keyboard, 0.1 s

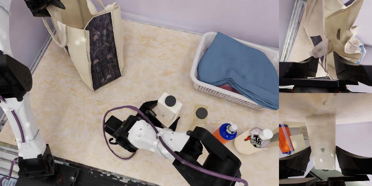R 108 710 281, 59 51 63, -70 -7 71, 86. L -284 539 594, 27 76 59, 87 -45 19, 50. Camera 801, 1 89 45, 100 -2 0

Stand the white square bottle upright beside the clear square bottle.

R> a3 r3 s5 L> a1 r6 s5 i1
